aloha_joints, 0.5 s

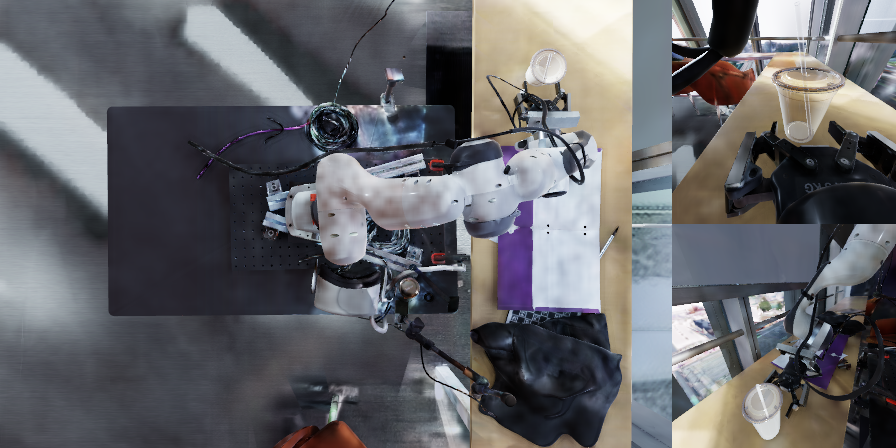R joints 6 55 12 -100 87 120 28, 558 384 44, -3 95 -31, 100 3 -1, 85. Camera -12 -57 2005, 0 1 -100, 100 2 0
[0.101, 0.952, 0.204, -1.745, 1.518, 2.095, 0.483, 1.00]

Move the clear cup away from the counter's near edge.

[0.150, 0.973, 0.218, -1.710, 1.547, 2.168, 0.490, 1.00]
